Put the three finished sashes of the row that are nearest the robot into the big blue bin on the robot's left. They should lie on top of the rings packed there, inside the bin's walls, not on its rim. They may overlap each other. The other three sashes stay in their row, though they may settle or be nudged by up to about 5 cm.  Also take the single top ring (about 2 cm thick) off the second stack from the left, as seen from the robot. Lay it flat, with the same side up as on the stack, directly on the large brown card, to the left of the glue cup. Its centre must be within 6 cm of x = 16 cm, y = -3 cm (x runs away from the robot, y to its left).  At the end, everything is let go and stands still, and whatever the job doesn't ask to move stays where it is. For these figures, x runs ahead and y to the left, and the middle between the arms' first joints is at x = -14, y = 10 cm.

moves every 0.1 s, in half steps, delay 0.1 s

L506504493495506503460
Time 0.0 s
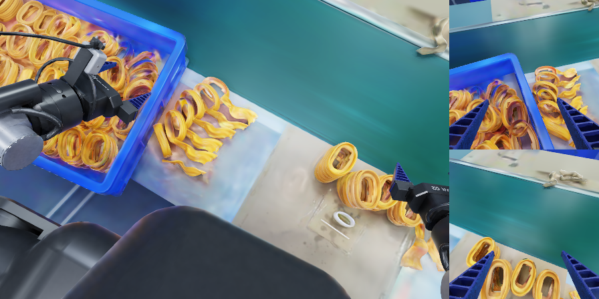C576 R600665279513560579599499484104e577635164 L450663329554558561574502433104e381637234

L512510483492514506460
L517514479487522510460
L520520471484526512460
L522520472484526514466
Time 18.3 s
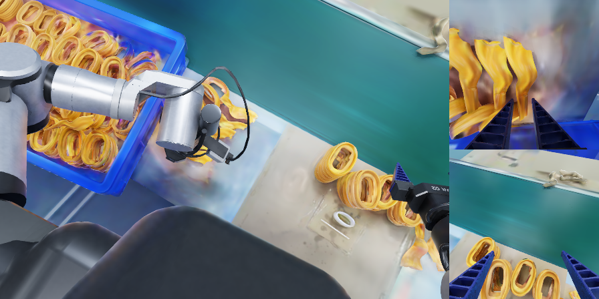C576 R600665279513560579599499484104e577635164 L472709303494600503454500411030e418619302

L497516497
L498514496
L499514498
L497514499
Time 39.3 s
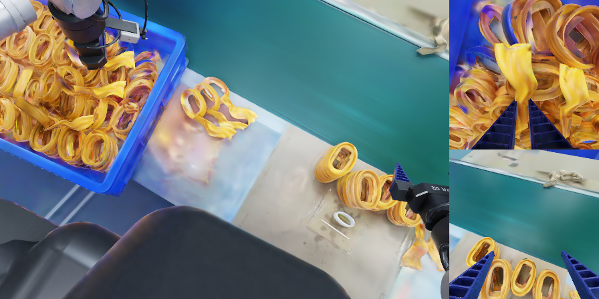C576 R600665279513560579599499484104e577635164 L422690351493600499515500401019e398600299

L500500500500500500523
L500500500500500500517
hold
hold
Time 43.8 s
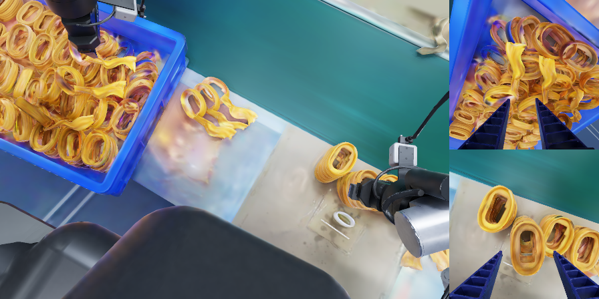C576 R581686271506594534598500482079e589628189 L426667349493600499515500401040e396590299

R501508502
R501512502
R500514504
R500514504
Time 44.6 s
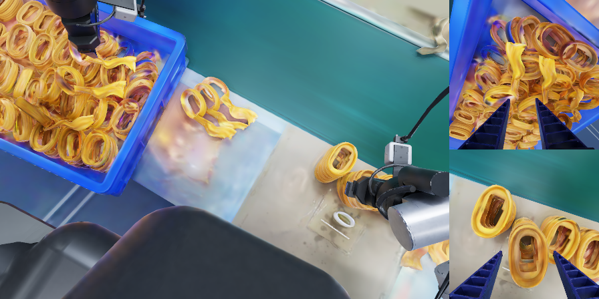C576 R581690272507594533598500481072e589628190 L426667349493600499515500401040e396590299

R500500500500500500460
R500500500500500500460
R500500500500500500460
R500500500500500500460
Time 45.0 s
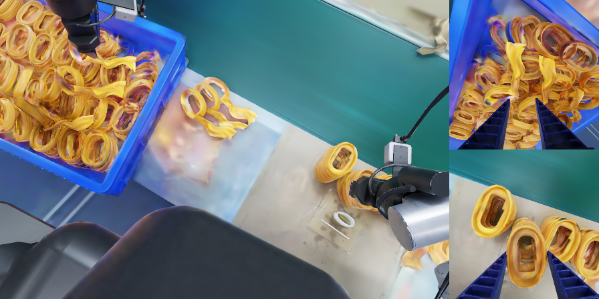C576 R581690272506594534598500481060e589628190 L426667349493600499515500401040e396590299

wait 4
R499482498
R497462497
R489454496
R482458491
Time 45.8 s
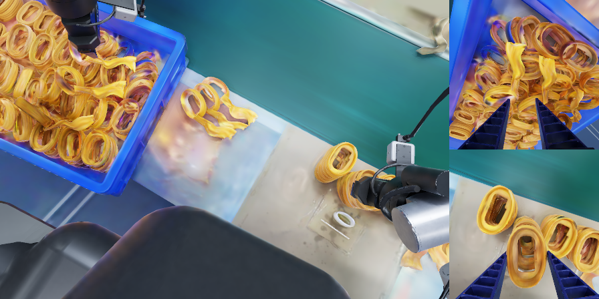C576 R580686272506594533598500481060e590627190 L426667349493600499515500401040e396590299

R488476492
R497490499e507488497
Re505490497
hold
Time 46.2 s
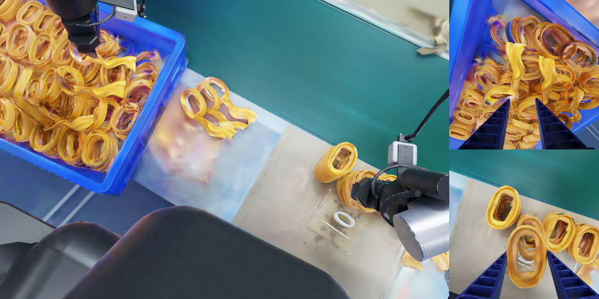C576 R578682270506594533598500481060e591625190 L426667349493600499515500401040e396590299

hold
hold
R475500498
R450500497
R433502494
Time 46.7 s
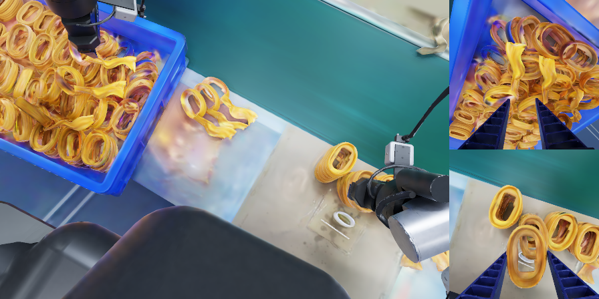C576 R575682270507594534598500480060e591625191 L426667349493600499515500401040e396590299

R429504493e498504523
R433506494e501496526
R438518495
R438530495
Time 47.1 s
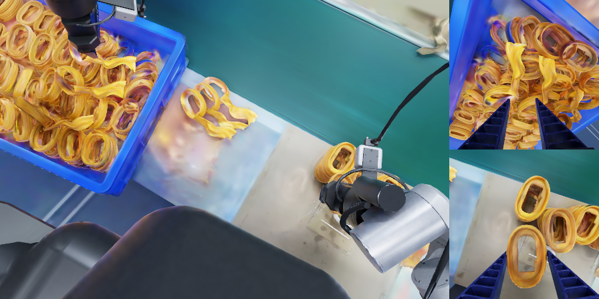C576 R561683269507594534598500480060e590627196 L426667349493600499515500401040e396590299

R438534494
R452544496e490512516
R462558498e492510510
R471560496
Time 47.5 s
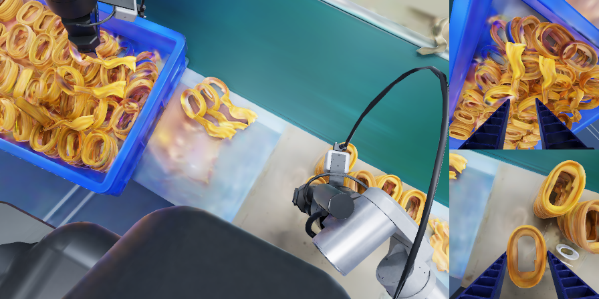C576 R551689269506594534598501481060e586631199 L426667349493600499515500401040e396590299

R476560496
R485558496
R492552497
R492542497
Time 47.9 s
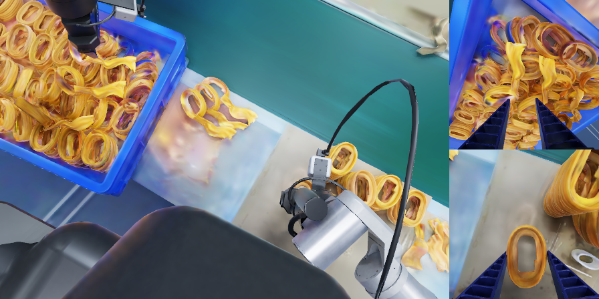C576 R546703269506594534598500481060e582636199 L426667349493600499515500401040e396590299

R497528497
R497522497
R497522499
R497522497
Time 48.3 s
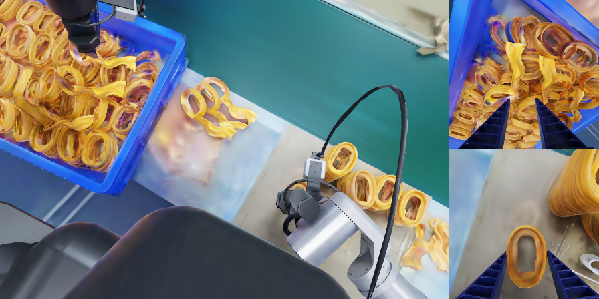C576 R545708269506594534598500481060e581638199 L426667349493600499515500401040e396590299

R499518498
R499514498
R497514499
R497514499
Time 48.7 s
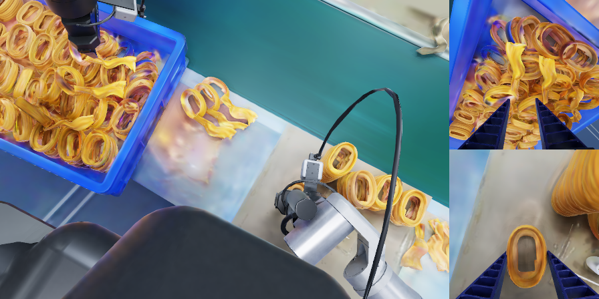C576 R545711269506594534598500481060e580639198 L426667349493600499515500401040e396590299

R499514498
R499510498
R499504498
hold
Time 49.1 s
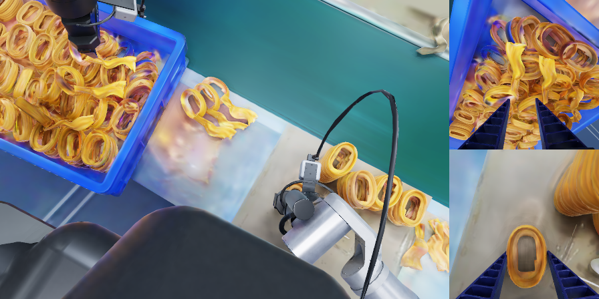C576 R544713269506594534598500481060e579640198 L426667349493600499515500401040e396590299

hold
hold
R502502499500500500523
R502502499500500500523
R502500499500500500519
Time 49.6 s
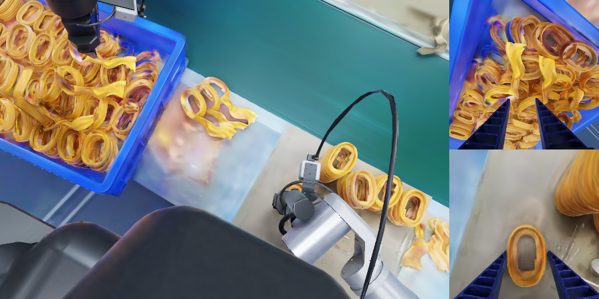C576 R544713269506594534598500481071e579640198 L426667349493600499515500401040e396590299

hold
hold
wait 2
R500478500
R500456500
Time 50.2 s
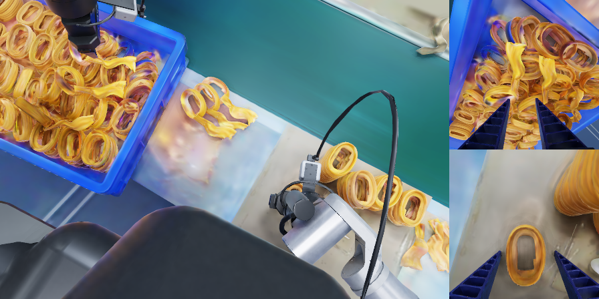C576 R544713269506594534598500481082e579640198 L426667349493600499515500401040e396590299

R505432502
R508418498
R519414493
R527416487
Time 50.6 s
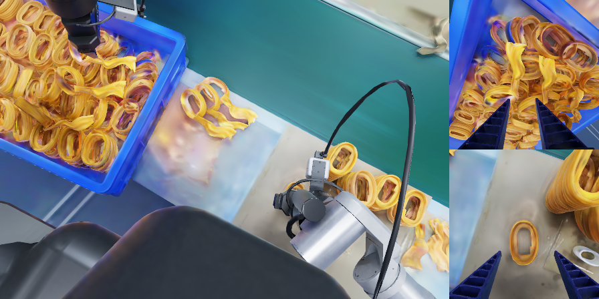C576 R546699267506594533598500481082e583635199 L426667349493600499515500401040e396590299

R526430486
R522444490
R511472495e521466503
R505490502e514478507
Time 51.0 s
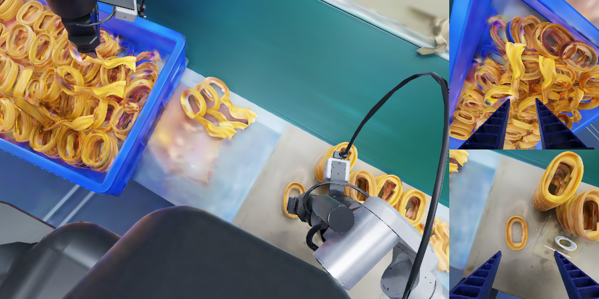C576 R550686264506594533598501481082e588629198 L426667349493600499515500401040e396590299

hold
hold
hold
hold
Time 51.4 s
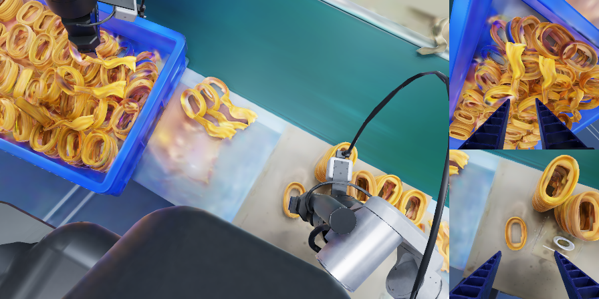C576 R551686265506594534598500481082e590626198 L426667349493600499515500401040e396590299

hold
hold
hold
hold
